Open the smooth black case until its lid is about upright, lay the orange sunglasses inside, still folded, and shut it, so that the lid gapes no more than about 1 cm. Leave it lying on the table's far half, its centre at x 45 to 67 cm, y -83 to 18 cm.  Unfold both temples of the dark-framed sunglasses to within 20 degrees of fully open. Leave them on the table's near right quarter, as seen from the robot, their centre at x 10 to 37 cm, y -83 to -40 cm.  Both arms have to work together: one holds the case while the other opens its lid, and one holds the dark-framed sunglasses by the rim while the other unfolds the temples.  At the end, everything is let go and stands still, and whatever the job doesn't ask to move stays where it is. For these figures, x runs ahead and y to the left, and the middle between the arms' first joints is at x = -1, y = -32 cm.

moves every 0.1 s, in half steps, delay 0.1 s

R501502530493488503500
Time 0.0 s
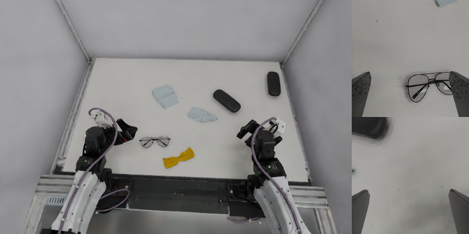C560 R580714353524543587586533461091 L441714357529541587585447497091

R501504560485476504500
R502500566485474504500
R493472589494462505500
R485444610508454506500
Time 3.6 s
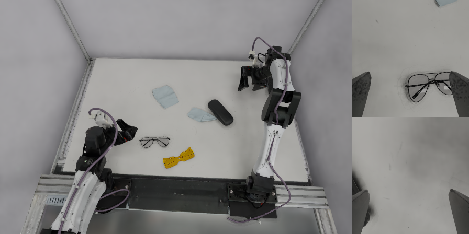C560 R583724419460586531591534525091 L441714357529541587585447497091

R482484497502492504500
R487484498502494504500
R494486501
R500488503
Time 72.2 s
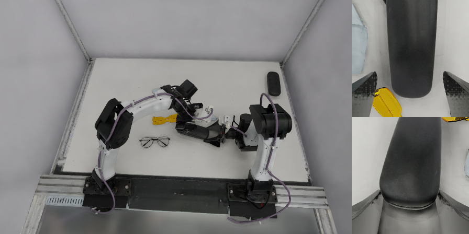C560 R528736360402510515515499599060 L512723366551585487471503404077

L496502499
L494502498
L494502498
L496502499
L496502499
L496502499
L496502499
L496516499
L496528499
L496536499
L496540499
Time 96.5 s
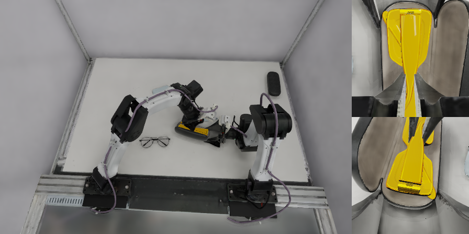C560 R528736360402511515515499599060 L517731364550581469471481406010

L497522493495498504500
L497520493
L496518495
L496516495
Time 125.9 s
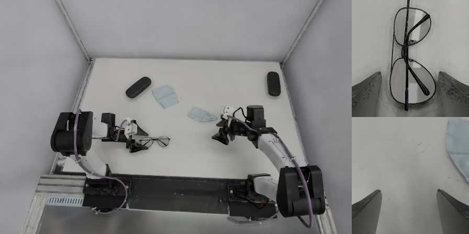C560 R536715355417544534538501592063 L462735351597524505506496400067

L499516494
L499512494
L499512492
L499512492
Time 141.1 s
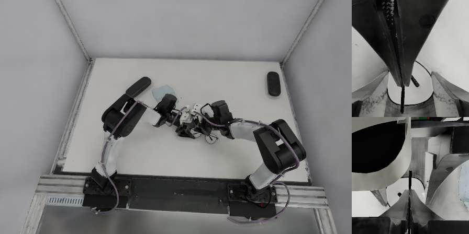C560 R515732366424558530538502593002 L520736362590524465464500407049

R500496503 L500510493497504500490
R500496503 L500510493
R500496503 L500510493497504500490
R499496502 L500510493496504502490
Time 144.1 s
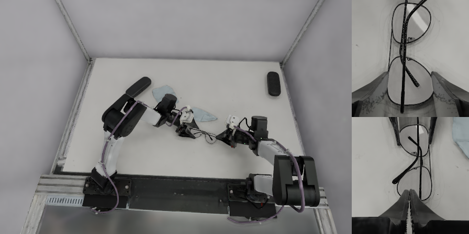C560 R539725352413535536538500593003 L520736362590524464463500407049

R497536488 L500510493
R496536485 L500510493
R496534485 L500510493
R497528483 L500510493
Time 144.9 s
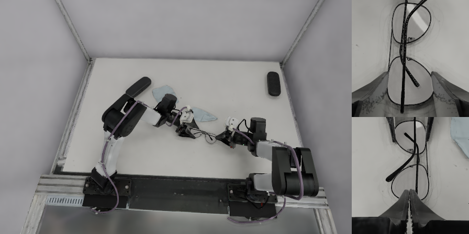C560 R539728353413533536538497593003 L520736362590524464463500407049

R497520480492498501500 L500510493
R499514484494498501500 L500510493
R499504494 L500510493
L500510493
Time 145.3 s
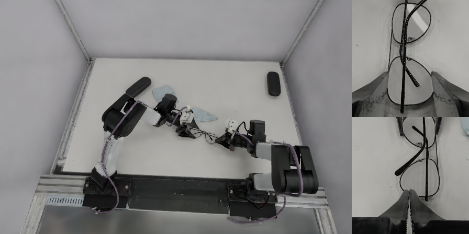C560 R539731351413534535537501593003 L520736362590524464463500407049

L500510493
L500510493
L500510493
L500510493
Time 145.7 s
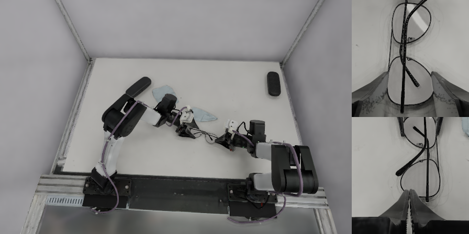C560 R539731351412534534537501593003 L520736362590524464463500407049

R489504505 L500510493
R477506508500502500500 L500510493
R469500512 L500510493
R467494515498506499500 L499510492
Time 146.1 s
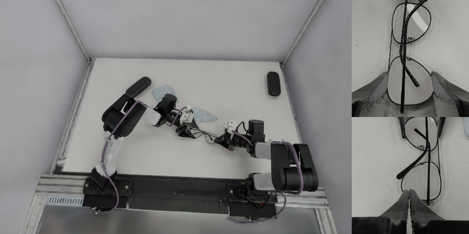C560 R537731350412534533535501594003 L520736362590524464463500407049

R475468521501510498500 L500510493
R482448522500512497500 L500510493
R480432525501512498500 L500510493
R475424529501510498500 L500510493
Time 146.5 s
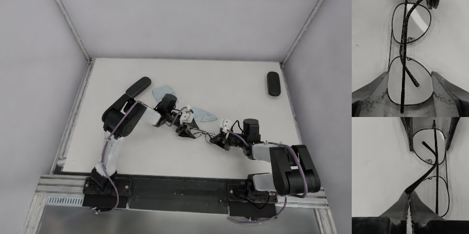C560 R532727350411533532534500594003 L520736362590524464463500407049

R466432527497510498500 L500510493
R462444525492512497500 L500510493
R457448528491512496500 L500510493
R455446534492514497500 L499510492
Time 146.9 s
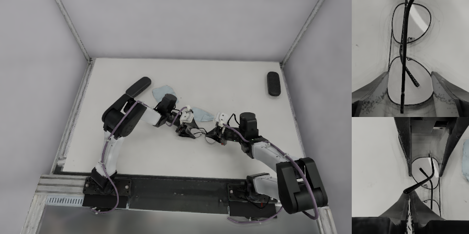C560 R526718352411533531533498595003 L520736362590524464463500407049

R455450542494514498500 L500510493
R455456542496514499500 L500510493
R455468542496514499500 L500510493
R455472542497514498500 L500510493
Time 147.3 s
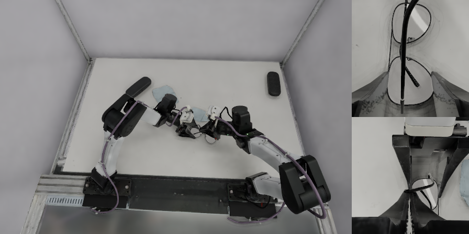C560 R518711355411534531532500595003 L520736362590524464463500407049

R453472545500514500500 L500510493
R452468549502514501500 L500510493
R467472543503514502500 L500510493
R479472536508514503500 L499510492
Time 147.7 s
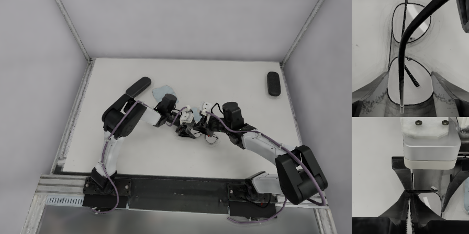C560 R512711357412537529533503594003 L520736362590524464463500407049

R519478526507512497507 L499510492
R550484516506512492507 L500510493
R569490510504510488505 L500510493
R580504506503508485515 L500510493
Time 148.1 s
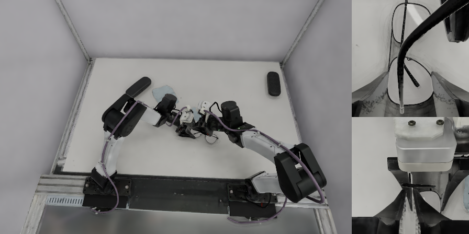C560 R514712359414540531536504593009 L520736362590524464463500407049

R574522497500502483515 L500510493
R566538491497498483512 L500510493
R547532489498498486500 L500510493
R536532491498498489520 L500510493
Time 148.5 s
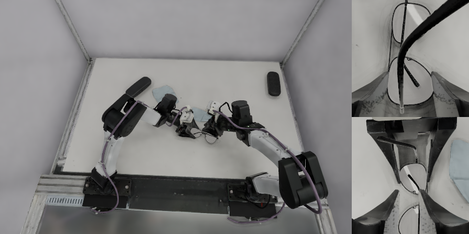C560 R524714359417545534539502592023 L520736362590524464463500407049

R529532491499498492520 L500510493
R529536494499500492514 L500510493
R529538494496500492500 L499510492
R524534495497500493500 L500510493
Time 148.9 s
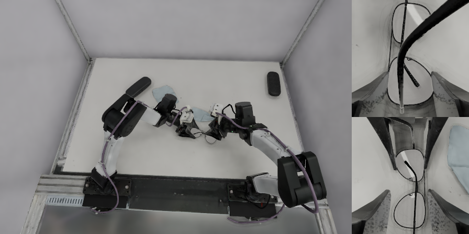C560 R529718359419549532538501593043 L520736362590524464463500407049

R521528495497500493500 L500510493
R518526496 L500510493
R518524496 L500510493
R518526496496502495500 L500510493
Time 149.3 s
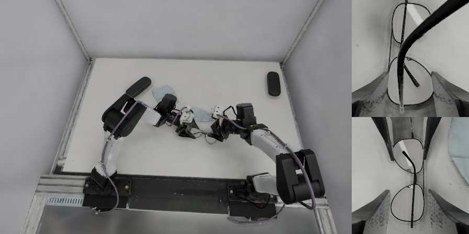C560 R531721358420551532537500593043 L520736362590524464463500407049

R515522496 L500510493
R511518495 L500510493
R508514496 L500510493
R508512496 L500510493
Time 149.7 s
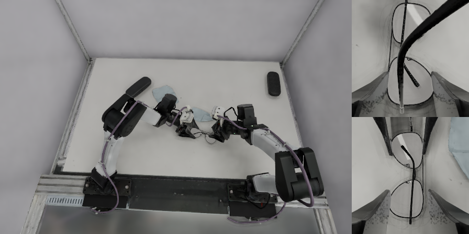C560 R533723358421552531537500593043 L520736362590524464463500407049

R507510497 L499510492
R507510497 L500510493
R507508497 L500510493
R506506499 L500510493
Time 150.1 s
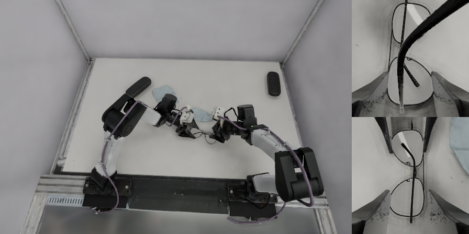C560 R533724358421553531537501593043 L520736362590524464463500407049

R503502500 L500510493
L500510493
L500510493
L500510493
L500510493
L500510493
R498508503497500493480 L500510493
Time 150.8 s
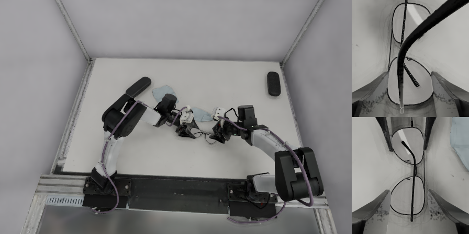C560 R534724358421553531538501593043 L520736362590524464463500407049

R496514505495500489480 L500510493
R496518509494500484486 L500510493
R492514514496500482500 L500510493
R490506520498500482500 L500510493
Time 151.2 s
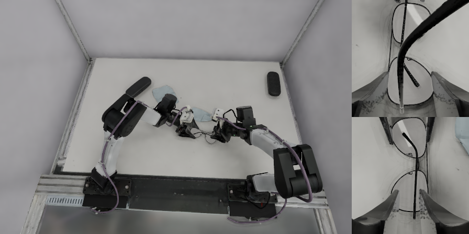C560 R534728356424558529539504592024 L520736362590524464463500407049

R489498526502500484500 L500510493
R491494526504500488500 L500510493
R492490521503500492500 L500510493
R493486520505500496500 L500510493
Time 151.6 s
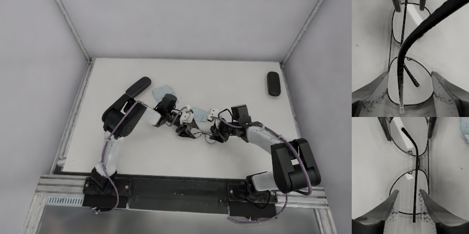C560 R534731357428564527538504592024 L520736362590524464463500407049

R492484519507500497500 L500510493
R492482519507500497500 L500510493
R490482517506498499500 L500510493
R493482517507500500500 L500510493
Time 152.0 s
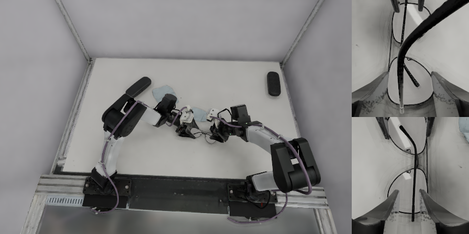C560 R534731358429565528539503592024 L520736362590524464463500407049

R495488511 L500510493
R498498503 L500510493
L500510493
L500510493
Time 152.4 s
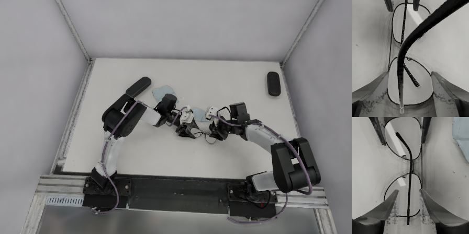C560 R533729359430565529538501592024 L520736362590524464463500407049

L500510493
L499510492
R500506503 L500510493
R502514501 L500510493
R501522498 L500510493
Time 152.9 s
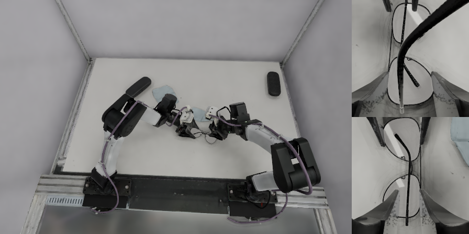C560 R533729360429564530538500592024 L520736362590524464463500407049

R502532494 L500510493
R505540489493500500500 L500510493
R505542489493500500500 L500510493
R505532489 L500510493
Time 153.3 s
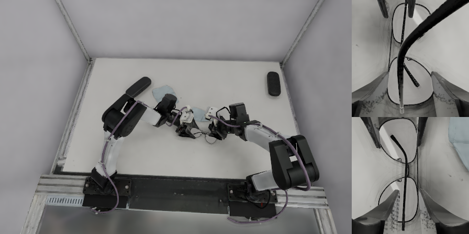C560 R532731361429564530538499592024 L520736362590524464463500407049

R505524489 L500510493
R505516489 L500510493
R505514489 L500510493
R505516486496500499476 L500510493
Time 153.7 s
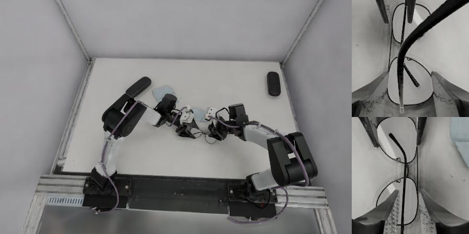C560 R532733361429564530538499592024 L520736362590524464463500407049

R505516486496500499476 L500510493
R505514486496500499485 L500510493
R510512497 L500510490497506500490
R508512496 L499510492497506500490
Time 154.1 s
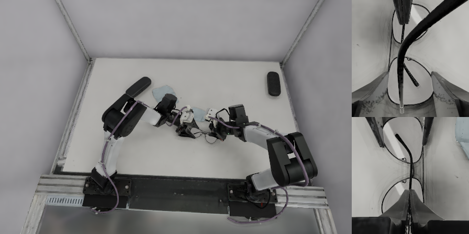C560 R532733360428563529538501593002 L520736362590524465464500407049

R506510495 L500510490497506500490
R507504493505500511498 L500510490497506500490
R507498493510500524498 L500510490497506500490
R507490490515500538498 L500510490497506500490
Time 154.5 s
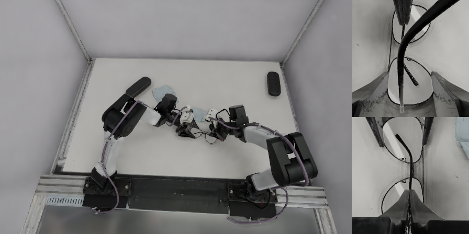C560 R532733360427561530538500593002 L520736362590524465464500407049

R507484490516500543498 L500510490497506500490
R507482490517500544498 L500510490497506500490
R507482490516500546498 L499510492497506500490
R507482490515500548498 L497510490494504501490
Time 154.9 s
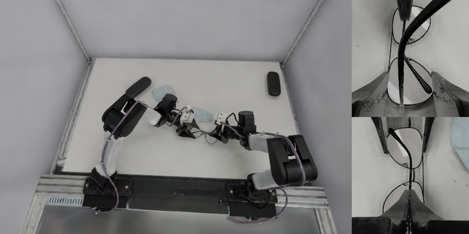C560 R533730359415540535537498593002 L520736362590524465463500407049

R509480491515500548498 L497510490494504501490
R505484494510500534498 L497510490494504501490
R504486495503502520498 L497510490494504501490
R501486498500502510498 L497510490494504501490
